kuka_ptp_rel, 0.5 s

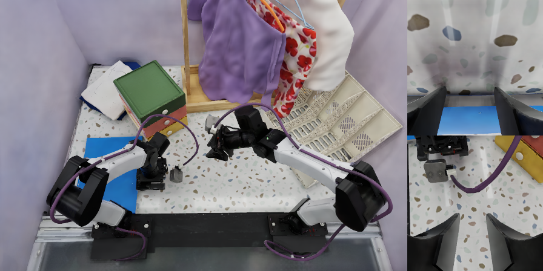R joints 40 79 51 -9 -37 -24, 224 5 170, 10 87 -48, 99 -13 -1, 38. L joints -30 83 37 -46 0 60, 170 242 14, -2 2 -100, -100 -1 2, 65. Camera -157 31 973, 48 -1 -88, -1 -100 1

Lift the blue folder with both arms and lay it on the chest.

R: GRIP(39.8)
L: PTP_REL {A1 8.63, A2 -1.35, A3 -1.03, A4 0.12, A5 -0.07, A6 9.76}
L: GRIP(65.8)
